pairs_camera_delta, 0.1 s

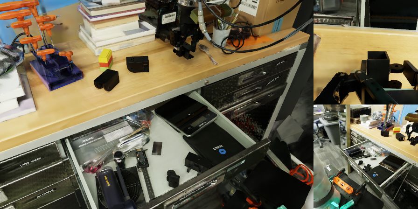R 102 -187 873, -3 76 65, -84 33 -43, 57. Camera 842, 0 -77 -64

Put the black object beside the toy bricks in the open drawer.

position x=+7 y=-11 z=-6 rotation rx=-0.4 ry=+1.5 rz=-1.0 grip=-40
